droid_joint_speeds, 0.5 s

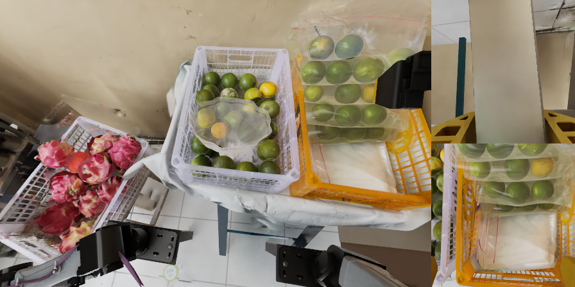R joints -12 77 98 -84 -7 -12, 277 -269 990, 47 2 -88, 3 -100 -1, 93. L joints 118 194 104 -41 41 -38, 2 459 343, 81 -14 -57, 15 99 -3, 42. Camera 58 -5 1238, 40 12 -91, 13 -99 -7

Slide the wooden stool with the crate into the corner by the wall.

[0.00, 0.00, 0.00, 0.00, 0.00, 0.00, 0.00, 0.11, -0.07, 0.10, -0.21, -0.28, 0.11, 1.00]
